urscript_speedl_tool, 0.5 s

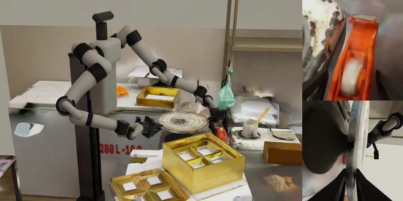R 51 750 1652, 80 23 55, 20 -97 12, 14. L 385 819 1735, 22 79 -57, -96 8 -27, 68. Camera 865, 0 34 94, 100 0 0

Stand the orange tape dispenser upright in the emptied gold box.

speedl(in_tool([0.000, 0.000, 0.000, 0.00, 0.00, 0.00]), a=5) # right
rq_move(255) # right
speedl(in_tool([-0.001, 0.002, 0.001, 0.01, -0.01, -0.01]), a=5) # left
rq_move(214) # left
